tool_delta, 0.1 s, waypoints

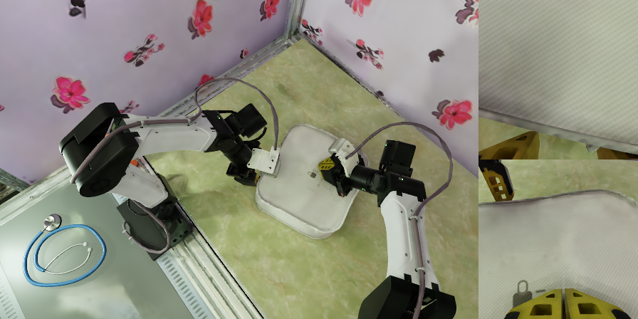R 215 737 313, -67 55 51, 61 1 79, 0. L 46 776 309, 47 87 -15, -33 1 -94, 36. Camera 837, 0 91 41, 100 0 0

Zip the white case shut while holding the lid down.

R472489506501497503500 L524491495502512505499
